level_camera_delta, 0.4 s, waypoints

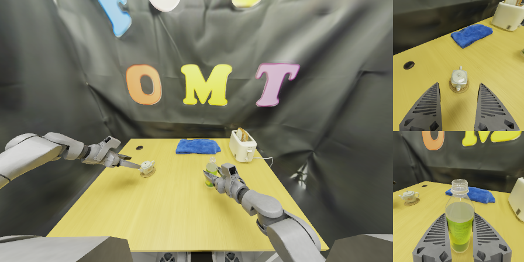R 84 510 433, -37 43 82, 91 0 42, 69. L -375 507 488, 39 77 50, 79 0 -61, 103. Base. Camera 648, 0 50 86, 100 -1 0

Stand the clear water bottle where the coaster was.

R411504579499495501496 L500500500500500500501 B500500500
